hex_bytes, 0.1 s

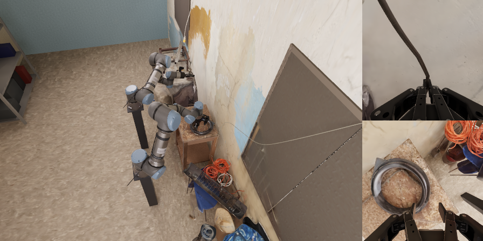R 148 1535 1177, 2 100 5, -38 5 -93, 56. L 143 1576 1964, 95 23 22, 32 -68 -66, 7. Camera 2312, 0 77 63, 100 0 0

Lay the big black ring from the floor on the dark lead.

8008008008008008005C06FB7C47E48127EC873FE8
